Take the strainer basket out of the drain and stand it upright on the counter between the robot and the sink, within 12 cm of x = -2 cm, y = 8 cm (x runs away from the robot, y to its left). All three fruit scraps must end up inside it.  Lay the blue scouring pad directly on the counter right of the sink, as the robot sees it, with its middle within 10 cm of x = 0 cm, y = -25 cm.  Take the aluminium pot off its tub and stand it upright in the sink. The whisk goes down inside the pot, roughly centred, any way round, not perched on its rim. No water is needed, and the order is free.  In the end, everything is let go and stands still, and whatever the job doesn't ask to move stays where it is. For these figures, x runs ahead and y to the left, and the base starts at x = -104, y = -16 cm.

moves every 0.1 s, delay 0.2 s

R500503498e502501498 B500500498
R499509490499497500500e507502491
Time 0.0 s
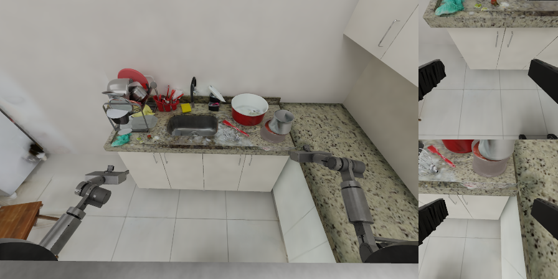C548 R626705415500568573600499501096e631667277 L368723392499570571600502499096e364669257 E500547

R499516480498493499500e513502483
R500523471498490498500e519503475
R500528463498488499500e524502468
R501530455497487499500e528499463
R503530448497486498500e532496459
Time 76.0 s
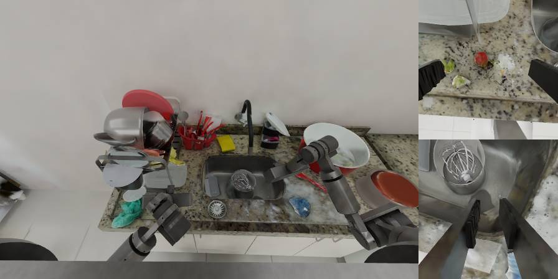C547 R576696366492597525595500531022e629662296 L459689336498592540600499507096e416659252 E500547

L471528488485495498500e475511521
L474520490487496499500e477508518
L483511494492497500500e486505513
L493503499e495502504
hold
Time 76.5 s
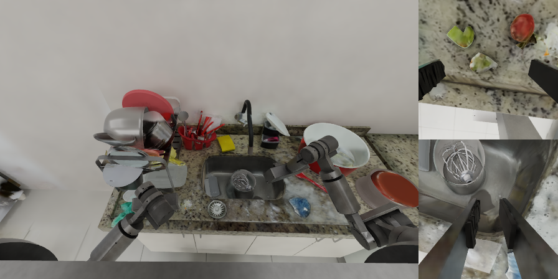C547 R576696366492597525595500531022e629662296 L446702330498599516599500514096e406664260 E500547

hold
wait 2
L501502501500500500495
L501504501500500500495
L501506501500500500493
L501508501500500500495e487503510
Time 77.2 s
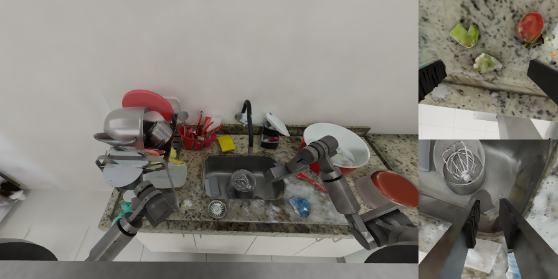C547 R576696366492597525595500531022e629662296 L446703330498599516599500515093e404664262 E500547

L500509501500500500493e484504512
L498510503500500501495
L499509502500500500493
L500507502500500500495
L499505501500499500493e492501507
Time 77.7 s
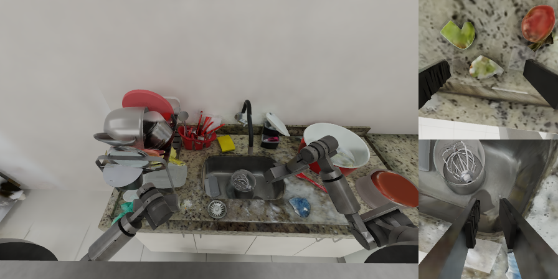C547 R576696366492597525595500531022e629662296 L446708331498599516599500514080e400665264 E500547

L499503501500499500495e490502508
L499502501500500501493
L500500500500500500495
L500500500500500500493
L500500500500500500495
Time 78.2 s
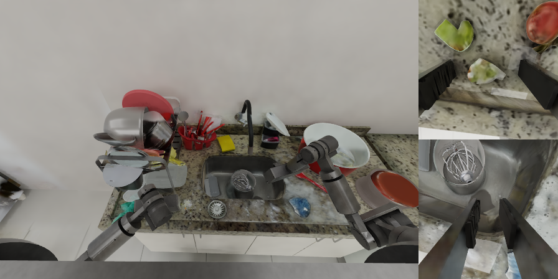C547 R576696366492597525595500531022e629662296 L446710331498599515599500515071e397666266 E500547

L500500500500500500493
L500500500500500500495
L500500500500500500493
L500500500500500500495
L500500500500500500493
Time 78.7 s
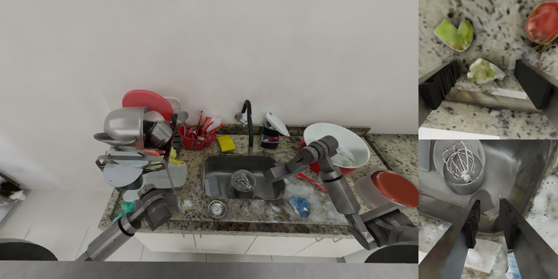C547 R576696366492597525595500531022e629662296 L446710331498599515599500515059e397666266 E500547

L500500500500500500495
L500500500500500500493
L500500500500500500495
L500500500500500500493
L500500500500500500495
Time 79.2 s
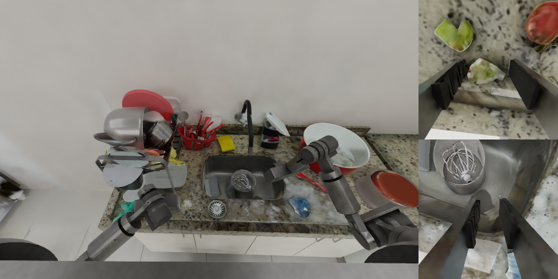C547 R576696366492597525595500531022e629662296 L446710331497599515599500515049e397666266 E500547

L500499500500500500493
L500499500500500500495
L500500500500500500493
L500500500500500500495
L500500500500500500493
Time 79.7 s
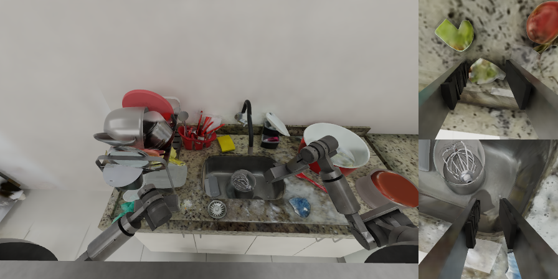C547 R576696366492597525595500531022e629662296 L446710331497599515599500515040e397666266 E500547

L500500500500500500495
L500500500500500500495
L500494499500500500507
L500488498
L501486499
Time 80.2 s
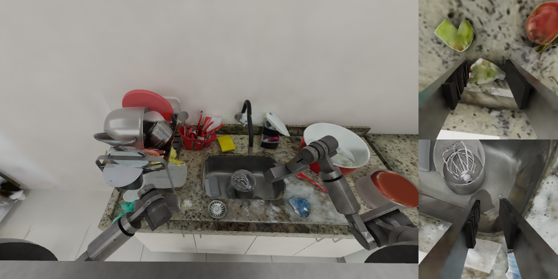C547 R576696366492597525595500531022e629662296 L446709331497599515599500515040e398666266 E500547

L501491499
L501492499
L501488498e497500509
L501487499e497499511
L500493501
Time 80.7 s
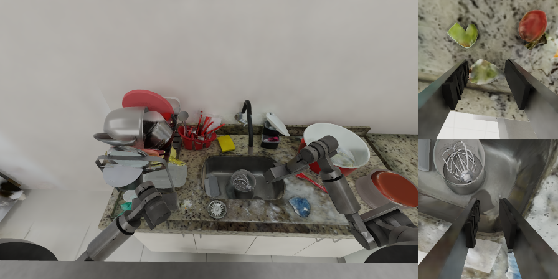C547 R576696366492597525595500531022e629662296 L447703330498599515599500515040e399665267 E500547

hold
hold
hold
L511499501500502499500e503499504
L539499503500506497500e513494516
L570499503500511496500e524488530
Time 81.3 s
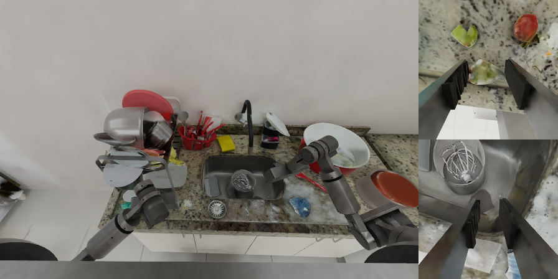C547 R576696366492597525595500531022e629662296 L449701330498599515599500513039e401664273 E500547

L587499501500514497500e532480541
L587500499500513499500e537473546
L577501500501511501500e538468545
L561502504501507502500e535465541
L543502509502503503500e530466534
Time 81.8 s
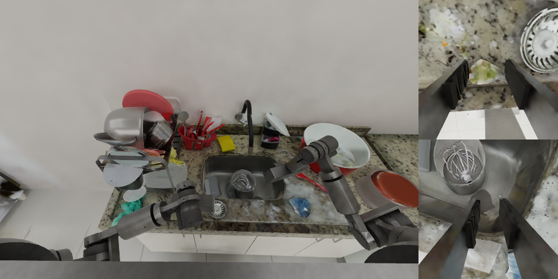C547 R576696366492597524595500531022e629662296 L492702329506599514599495490039e416653290 E500547

L527501512502500504500e523471525
L513500509501499503500e514481515
L504499505e504494505
hold
hold
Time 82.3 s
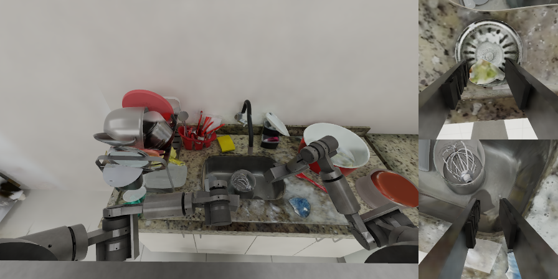C547 R576696366492597525595500531022e629662296 L506703333501599515599500489039e427641303 E500547

hold
hold
L500503499500500500490
L499505499
L498505499
L498505500e494499508
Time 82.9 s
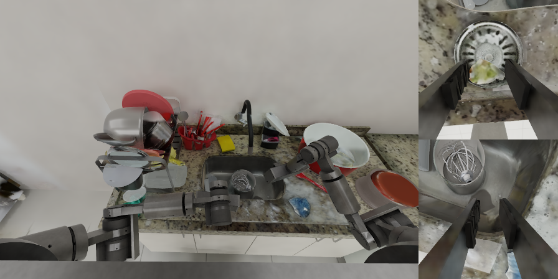C547 R576696366492597524595500531022e629662296 L506704333501599515599500489039e427641303 E500547

L499505500e494498510
L498503502
L499501500500500500515
L500501500500500500515
hold
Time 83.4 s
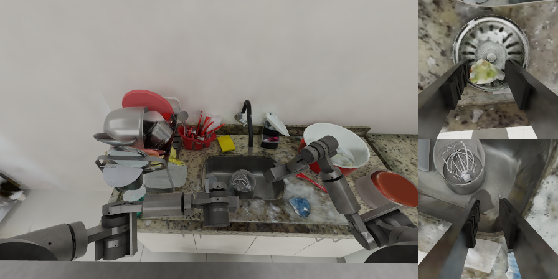C547 R576696366492597525595500531022e629662296 L505706332501599515599500489050e426640305 E500547

hold
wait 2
L500494500
L500487500
L500488500
L500494500e497496508
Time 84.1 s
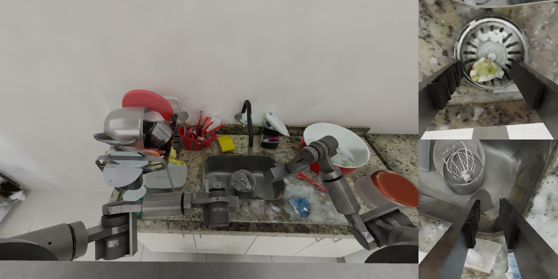C547 R576696366492597525595500531022e629662296 L505705332501599515599501489054e426640305 E500547

Le497497507
hold
hold
hold
L499500499500501499500e497504498
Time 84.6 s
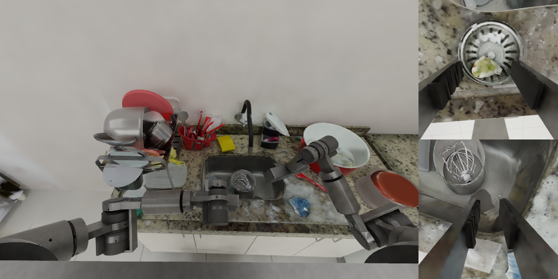C547 R576696366492597525595500531022e629662296 L505702332501599515599500489054e424641306 E500547

L494501496500502498500e489513491
L485502494501503496500e480524482
L474502495501502495500e470533474
L460502500501500495500e464536466
L444502505503497496500e459537458
L427502509505494499500e456533454
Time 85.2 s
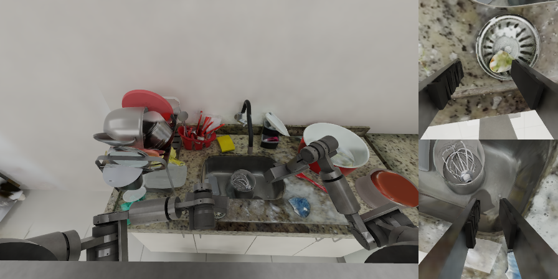C547 R576696366492597525595500531022e629662296 L493702332510598518599493485054e413652295 E500547

L415502511505491501500e455528452
L409501509505489503500e458521454
L412500504504489505500e463515459
L428500500503491505500e472509468
L456500499502495503500e483504481
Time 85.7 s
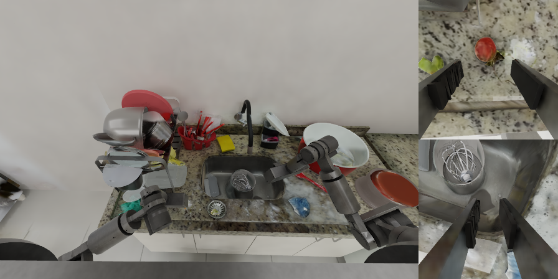C547 R576696366492597525595500531022e629662296 L447702338502596529600497502054e392666274 E500547

L485500499e494501493
L498500500
hold
hold
hold
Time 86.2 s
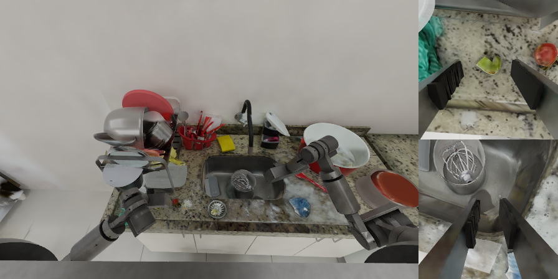C547 R576696366492597525595500531022e629662296 L437702338498595531600500506054e386668267 E500547

L501506502500500500495
L502511504499500500495
L501512504
L500507503
L499506502
L500509503
L500506501
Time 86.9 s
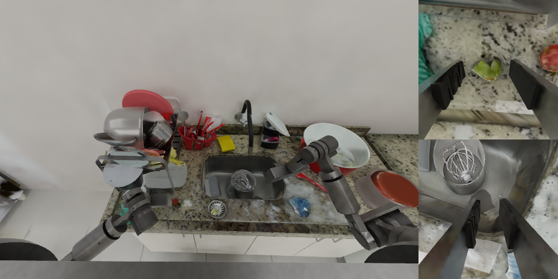C547 R576696366492597525595500531022e629662296 L437707340498595530600500506050e385668267 E500547

L499503500
L499503501
L500502501
L500502501
L500501500500500500495
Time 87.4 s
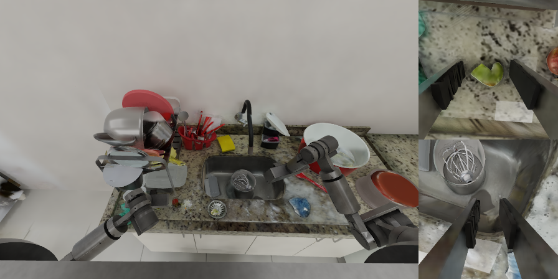C547 R576696366492597525595500531022e629662296 L437709340498595530600500506050e384668267 E500547

L500500500500500500495e503500496
L500500500500500500493e503500496
L500500499500500500495
L500500500500500500493
L500500500500500500495
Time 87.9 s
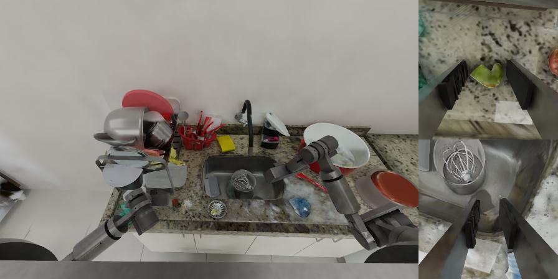C547 R576696366492597525595500531022e629662296 L437709340498595530600500506043e385668266 E500547

L500500500500500500493
L500500500500500500495
L500500500500500500493
L500500500500500500495
L500500500500500500495
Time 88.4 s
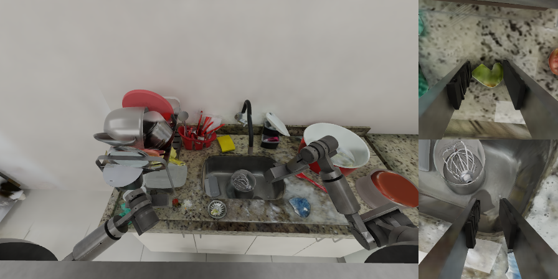C547 R576696366492597525595500531022e629662296 L437709340498595530600500506034e385668266 E500547

L500494498500500500507
L500488497
L501487497
L501491498
L501491497
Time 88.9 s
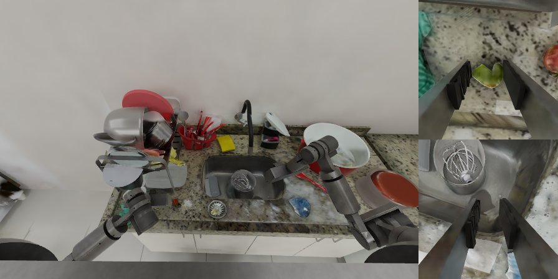C547 R576696366492597525595500531022e629662296 L437705339498595530600500506034e386668266 E500547

L501488496
L501487496
L501493498
hold
Le504500496
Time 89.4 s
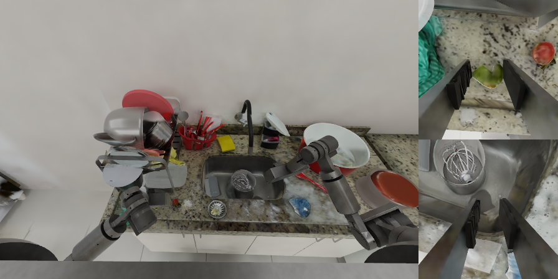C547 R576696366492597525595500531022e629662296 L437701337498595530600500506034e388668266 E500547

Le504500496
hold
hold
hold
hold
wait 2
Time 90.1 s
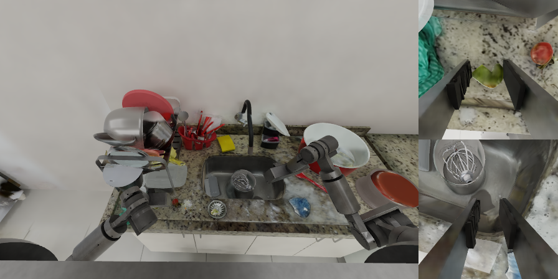C547 R576696366492597525595500531022e629662296 L437700337498595530600500506034e390667267 E500547

hold
L513500501500502499500e504499505
L547500503500506497500e516495520
L583498503500509495500e530489537
L602497501499511495500e540481550
L602497499499511498500e545472556
L588498500500508501500e546465556
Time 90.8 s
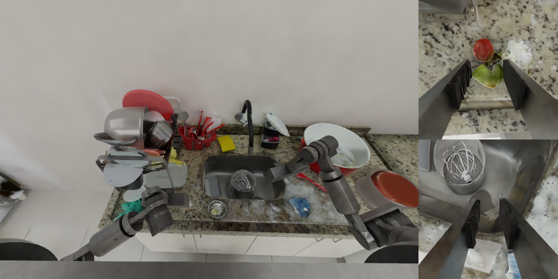C547 R576696366492597525595500531022e629662296 L471701337509596528600493493034e401661280 E500547

L568500505502504503500e543460550
L546499513503500505500e537461541
L527498517503497505500e529466530
L513497514503497503500e516479517
L504498506e505492506
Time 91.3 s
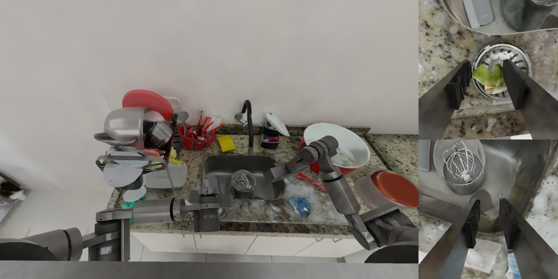C547 R576696366492597525595500531022e629662296 L504702340504596529599499488034e421645303 E500547

hold
hold
hold
hold
L500503500500500500490
L499505500
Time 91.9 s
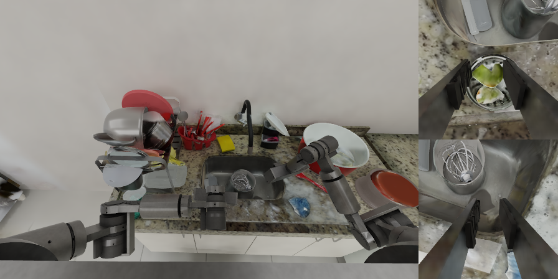C547 R576696366492597525595500531022e629662296 L505701341503595531599500489034e424641306 E500547

L498506500
L499505500
L499504499e496498507
L499504499e495497508
L499502502500500500515
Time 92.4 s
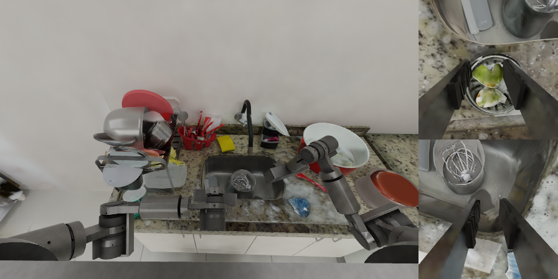C547 R576696366492597525595500531022e629662296 L505704341503595530599500489034e423642306 E500547

L499501501500500500515
L499500500
hold
hold
hold
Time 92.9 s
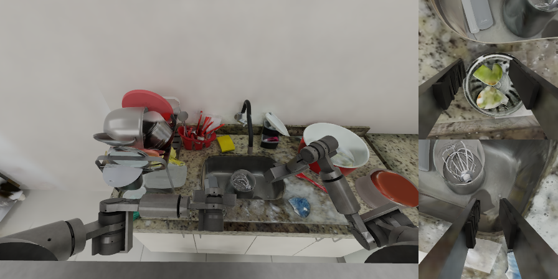C547 R576696366492597525595500531022e629662296 L504705341503595531599500489049e422641308 E500547

L500494500
L500488500
L501488500
L501494500
hold
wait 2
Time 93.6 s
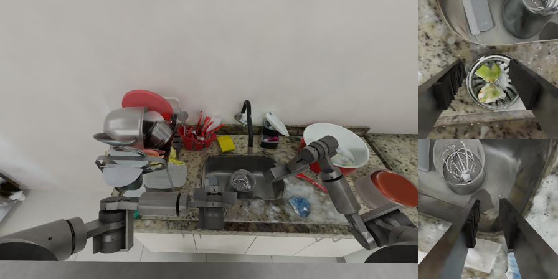C547 R576696366492597525595500531022e629662296 L504701341503595531599500489049e422641308 E500547

L499499499e498503498
L497499496500501498500e493511490
L494499492501502496500e487520481
L485499491502501496500e483527472
L475499494502499496500e479530464
L464500498502497497500e477530458
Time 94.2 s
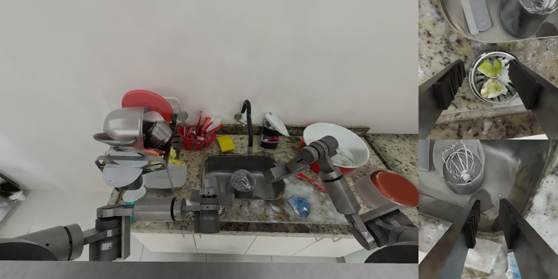C547 R576696366492597525595500531022e629662296 L502700340507594532599497487049e419646302 E500547

L451502501502494499500e475528454
L440504502502491501500e474525453
L435505502503490503500e475520455
L437506500502491504500e478515461
L447505498501493504500e483510469
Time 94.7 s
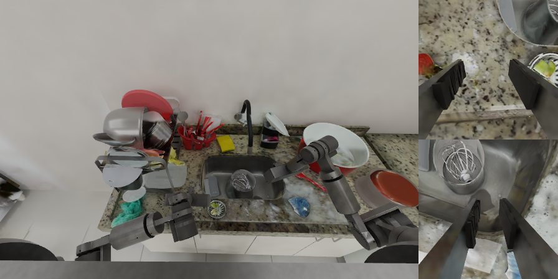C547 R576696366492597525595500531022e629662296 L473700341504592540600496499049e406661279 E500547

L467503498501495503500e490505482
L487502499e497501493
L497501500
hold
hold
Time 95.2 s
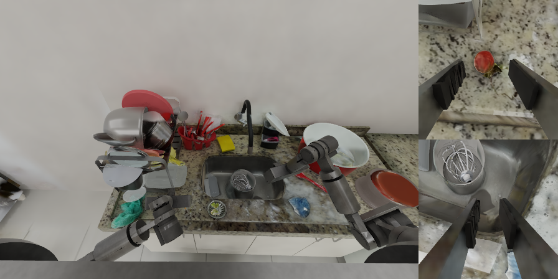C547 R576696366492597524595500531022e629662296 L458701341498591541600500506049e399665268 E500547

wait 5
L500505502
L500511504
L499513504
L499507503
L499506503e495500509
L500509504e494500510
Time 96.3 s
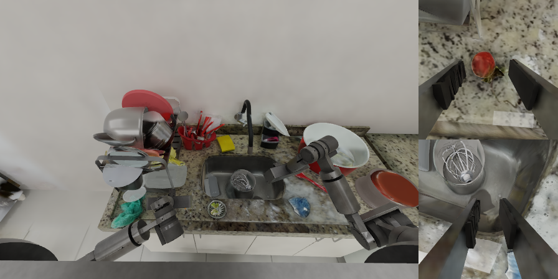C547 R576696366492597524595500531022e629662296 L458705342497591541600500506049e398665269 E500547

L499505503
L499502501
L500502501
L500503501
L500503502
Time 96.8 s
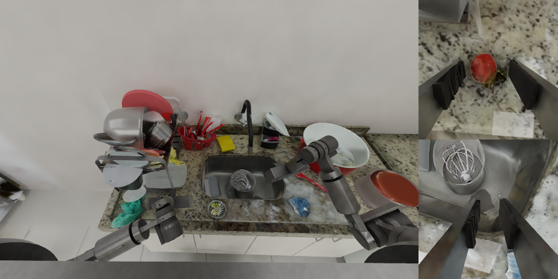C547 R576696366492597525595500531022e629662296 L458708343497591541600500506049e397665271 E500547

L499501501499500500495
L499500500499500500495
L500500501500500500493
L500500500500500500493
L500499500500500500493
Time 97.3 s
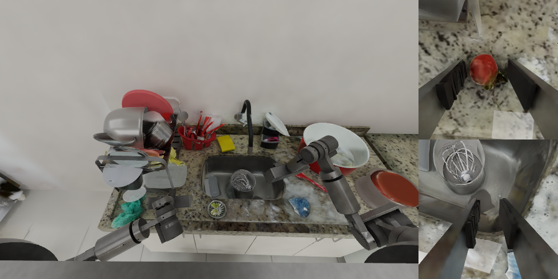C547 R576696366492597525595500531022e629662296 L458709344497592540600500506042e397665271 E500547

L500500500500500500493
L500500500500500500493
L500500500500500500493
L500500500500500500493
L500500500500500500493
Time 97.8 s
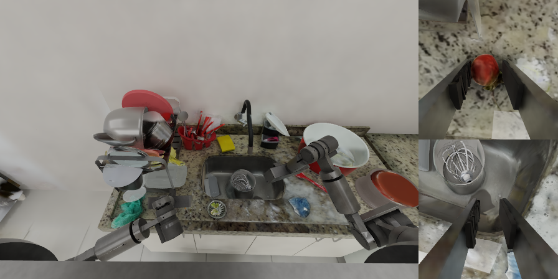C547 R576696366492597525595500531022e629662296 L458709344497591540600500506031e397665271 E500547

L500500500500500500493
L500499500500500500493
L500500500500500500493
L500500500500500500493
L500499500500500500495
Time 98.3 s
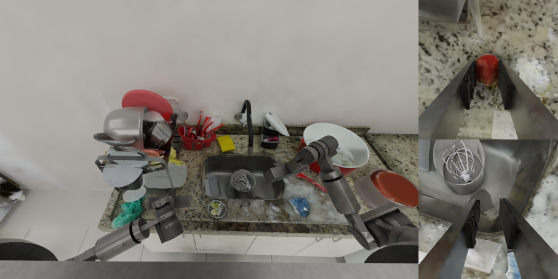C547 R576696366492597525595500531022e629662296 L458709344497591540600500506021e397665271 E500547

L500500500500500500495
L500495498500500500507
L500489495
L501487494
L501490496e500499505
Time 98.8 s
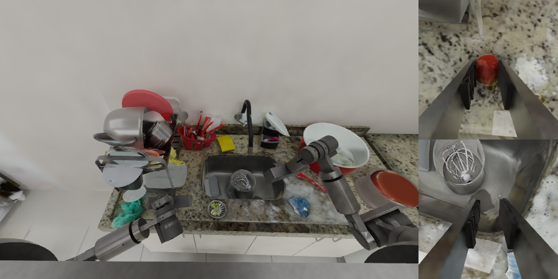C547 R576696366492597525595500531022e629662296 L458707343497592540600500506021e397665271 E500547

L501491496e499499506
L501488496
L501487495
L501492497
L501498499
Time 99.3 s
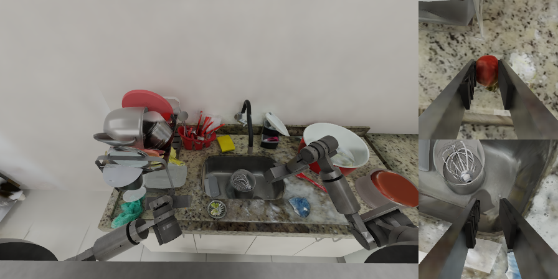C547 R576696366492597524595500531022e629662296 L458701340497592540600500506021e398665272 E500547

hold
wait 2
L512500499500501499500e505498505
L544500497499506497500e517492517
L575499493499510497500e531484531
L588498489500511498500e541475540
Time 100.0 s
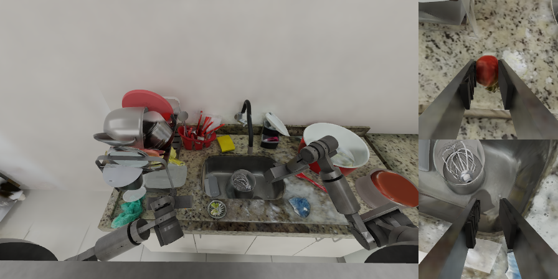C547 R576696366492597524595500532022e629662296 L467700339501592539600498502021e403662277 E500547

L584499490500509499500e544468543
L569500495501506501500e544463541
L550500503502503503500e538463534
L531499509503499503500e530468525
L515497509503498502500e517480514
